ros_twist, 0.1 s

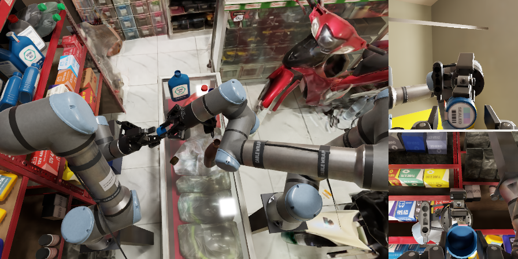R 281 78 307, 0 77 -64, -100 0 0, 37. L 282 100 294, 0 -87 50, -1 50 87, 57. Camera -113 -11 1025, 47 -3 -88, -9 -100 -2

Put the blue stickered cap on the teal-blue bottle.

right_twist: {linear: {x: 0.000, y: 0.000, z: 0.000}, angular: {x: 0.00, y: 0.00, z: 0.00}}
right_gripper: {position: 0.000}
left_twist: {linear: {x: 0.000, y: -0.008, z: 0.004}, angular: {x: 0.00, y: 0.00, z: 0.00}}
left_gripper: {position: 0.058}
